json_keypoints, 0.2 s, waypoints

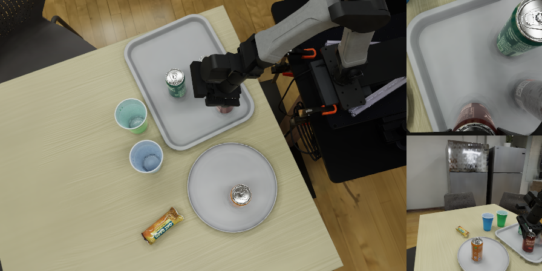R 341 -36 90, 40 -4 -92, -11 -99 0, 54. Camera 490 322 1104, -6 -25 -97, -97 25 -1
{"arm": {"points": [293.1, -30.6, 199.5, 345.2, 1.0, 89.6, 336.8, -72.9, 89.6]}}

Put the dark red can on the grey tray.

{"arm": {"points": [303.7, -34.1, 200.4, 357.7, -12.0, 91.8, 351.4, -68.2, 91.9]}}
